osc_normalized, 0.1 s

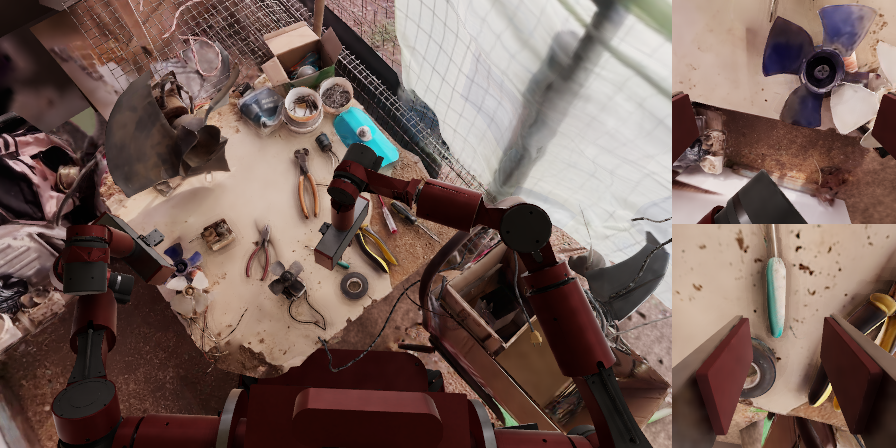R 424 27 76, -2 -2 -100, 88 -48 0, 36. L 364 438 144, 21 1 -98, -62 -77 -14, 92. Camera 43 43 1106, 40 0 -92, 4 -100 2

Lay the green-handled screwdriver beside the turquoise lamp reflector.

[0.005, 0.010, -0.036, -0.001, -0.003, -0.005, 0.23, 0.000, 0.000, 0.000, 0.000, 0.000, 0.000, -0.99]
